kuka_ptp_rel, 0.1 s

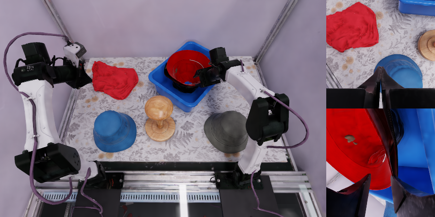R joints 14 109 91 -40 -4 85, 457 -145 157, 51 19 -84, -80 -27 -54, 34. L joints 19 83 94 -63 44 38, 339 321 314, 66 -48 -58, -58 -81 1, 0. Camera -123 12 859, 51 2 -86, 0 -100 -2

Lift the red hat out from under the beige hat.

R: PTP_REL {A1 0.07, A2 0.24, A3 0.24, A4 0.03, A5 0.04, A6 0.06}
R: GRIP(35.0)
